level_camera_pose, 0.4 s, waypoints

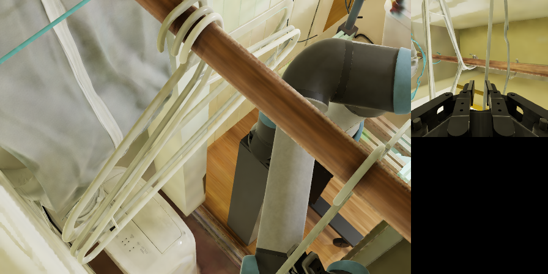R 123 578 124, -40 -82 41, 57 -57 -59, 17. Camera 1379, 0 89 45, 100 0 0
R531644281460418541557443441017

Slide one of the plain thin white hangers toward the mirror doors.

R504645307457418538562443446017
